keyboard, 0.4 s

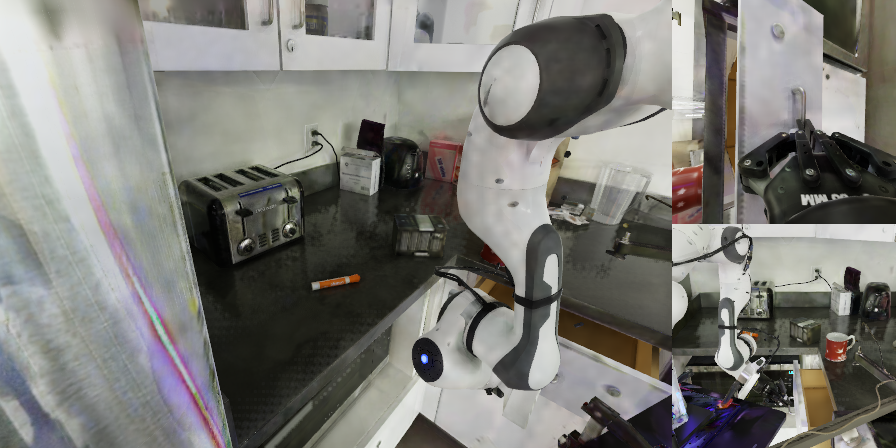R 426 604 506, 80 48 36, -34 85 -39, 9. Camera 478, 1 45 90, 100 -1 0

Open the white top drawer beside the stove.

> a20 s22 x8
